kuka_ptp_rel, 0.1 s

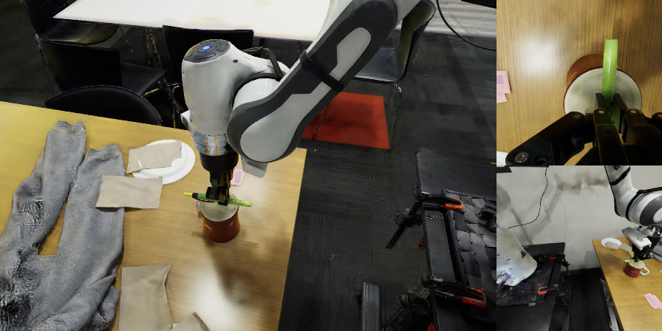R joints -14 40 15 -106 -15 143 7, 633 7 121, -2 1 -100, -3 100 1, 12. Camera 471 423 683, 17 -67 -72, -97 -25 0

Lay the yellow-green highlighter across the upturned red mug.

PTP_REL {A1 0.04, A2 0.17, A3 -0.05, A4 0.04, A5 -0.05, A6 0.13, A7 0.04}
GRIP(0.0)
